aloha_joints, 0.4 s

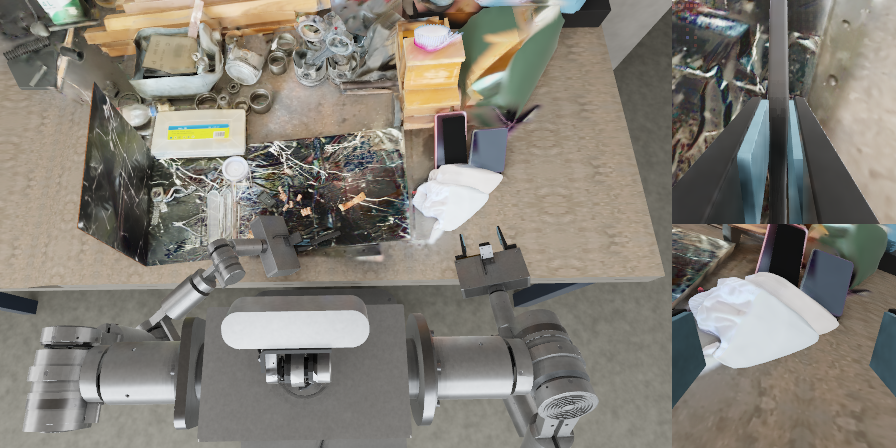R joints 59 -85 72 118 -46 -25 -153, 312 -409 137, 93 1 -37, 13 -95 29, 82. L joints -89 -95 145 -107 -8 69 16, 332 40 27, 23 -64 -74, -94 -34 -1, 8. Camera -8 -44 1207, 32 0 -95, -2 -100 0
[-1.558, -1.650, 2.536, -1.866, -0.138, 1.201, 0.285, 0.10, 1.025, -1.476, 1.262, 2.061, -0.802, -0.439, -2.672, 1.00]

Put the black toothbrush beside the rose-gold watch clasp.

[-1.609, -1.762, 2.567, -1.856, -0.059, 1.307, 0.184, 0.02, 1.025, -1.476, 1.262, 2.061, -0.802, -0.439, -2.672, 1.00]
